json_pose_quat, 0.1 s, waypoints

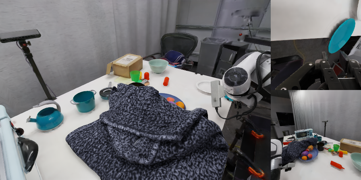R 276 -227 47, -11 -74 -67, 39 -65 66, 28. Camera 297 569 500, 57 -62 -54, -75 -66 -4
{"arm": {"position": [0.276, -0.227, 0.047], "rotation": [0.388, 0.898, 0.162, -0.129], "gripper": 0.028}}

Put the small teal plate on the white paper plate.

{"arm": {"position": [0.275, -0.235, 0.042], "rotation": [0.386, 0.898, 0.166, -0.130]}}
